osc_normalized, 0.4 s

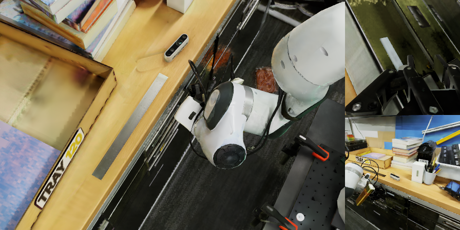R 534 -31 219, 53 -54 -66, -46 47 -76, 30. Camera 316 446 1300, 20 -34 -92, -86 -51 0

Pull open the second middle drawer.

[-0.131, 0.178, -0.236, 0.000, 0.001, 0.291, 0.29]
